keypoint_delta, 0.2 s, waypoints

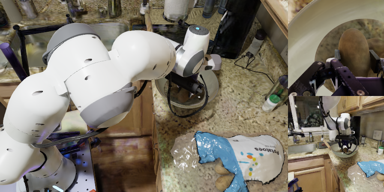R 191 788 612, 2 100 1, -79 1 61, 50. Camera 863, 0 80 60, 100 0 0

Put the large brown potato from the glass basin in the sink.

R472443518507492524571499475
